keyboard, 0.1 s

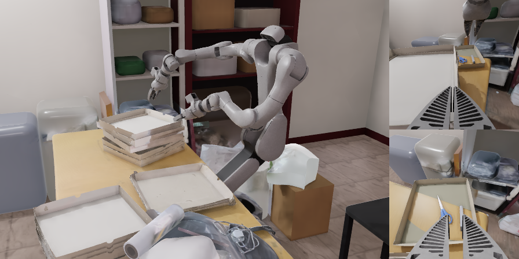R -278 704 2523, -41 79 45, 74 0 67, 30. L -110 743 2207, -65 49 58, 70 9 71, 4. Camera 919, 0 34 94, 100 0 0

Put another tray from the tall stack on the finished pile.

L> a1 z18
